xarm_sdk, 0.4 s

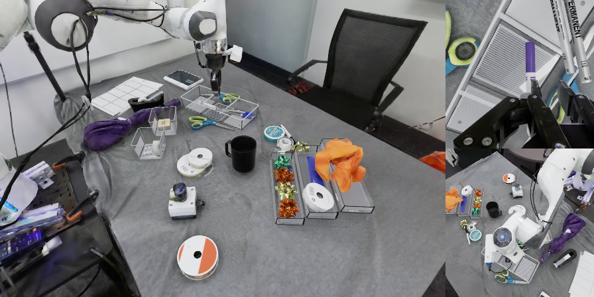R 753 39 101, -9 -10 -99, -66 -73 14, 26. Camera 269 -715 621, 40 62 -68, 81 -58 -5
arm.set_servo_cartesian([752.9, 38.6, 101.1, 172.1, -0.1, -42.1])
arm.set_gripper_position(256)

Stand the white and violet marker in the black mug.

arm.set_servo_cartesian([759.4, 36.4, 100.6, 172.1, 0.4, -40.7])
arm.set_gripper_position(251)
